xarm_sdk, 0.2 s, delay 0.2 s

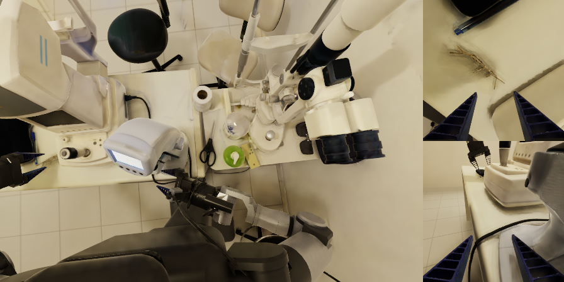R 180 69 51, 36 91 -21, 93 -35 12, 64. L 306 541 62, 34 -23 -91, 88 -27 40, 59. Camera 237 -154 761, 10 0 -99, -11 -99 -1
right.set_servo_cartesian([180.3, 68.9, 51.2, 150.6, -76.1, 98.3])
right.set_gripper_position(522)
left.set_servo_cartesian([306.3, 541.5, 61.7, 156.2, 6.3, 70.0])
left.set_gripper_position(487)

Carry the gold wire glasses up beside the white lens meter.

right.set_servo_cartesian([180.3, 68.9, 51.2, 150.3, -76.1, 98.6])
right.set_gripper_position(515)
left.set_servo_cartesian([306.5, 562.2, 50.7, 169.7, 10.6, 89.7])
left.set_gripper_position(474)
